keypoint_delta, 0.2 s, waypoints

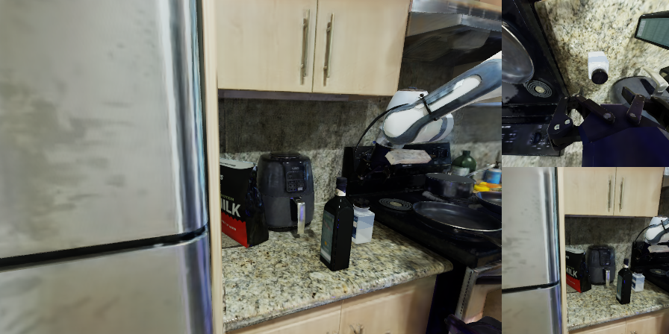R 457 241 784, -6 95 32, -98 0 -18, 88. Camera 439, 0 22 98, 100 0 0

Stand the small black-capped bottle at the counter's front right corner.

R497494500500501500501502494
